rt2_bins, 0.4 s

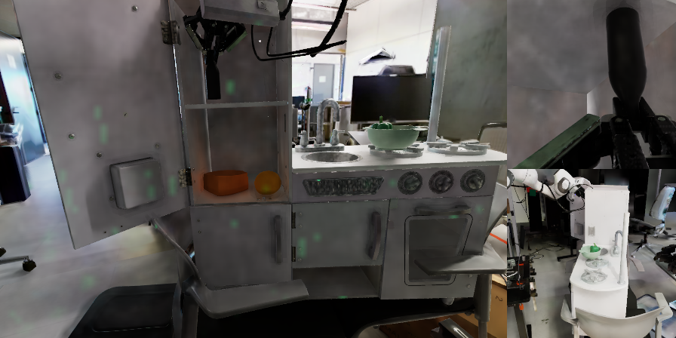R 830 297 259, 75 9 -66, -12 99 1, 15. Camera 216 402 145, 92 -30 -24, -31 -95 -4

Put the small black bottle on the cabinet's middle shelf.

0 127 128 123 128 128 128 255
